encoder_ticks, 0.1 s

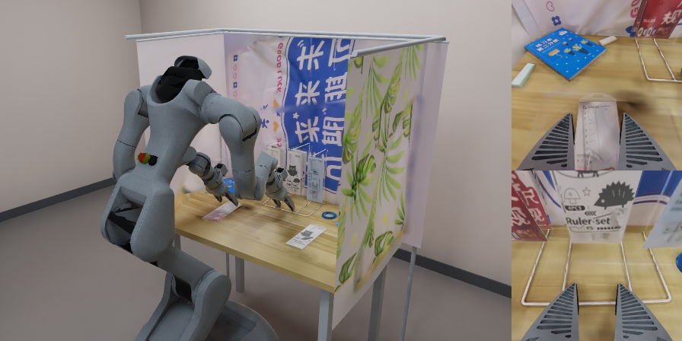R joints -39 6 -26 -87 31 -55 -39, 595 14 18, 62 6 -78, 9 -100 -1, 67. L joints 76 10 3 -131 -37 60 39, 436 241 32, 62 12 -77, 18 -98 0, 82. Camera -992 -1146 915, 72 61 -34, 65 -76 0
1609,2111,1751,1061,2400,1422,1599,67,2911,2158,2084,557,1622,2729,2491,82

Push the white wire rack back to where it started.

1590,2107,1747,1039,2399,1418,1591,66,2911,2158,2084,557,1622,2729,2491,82
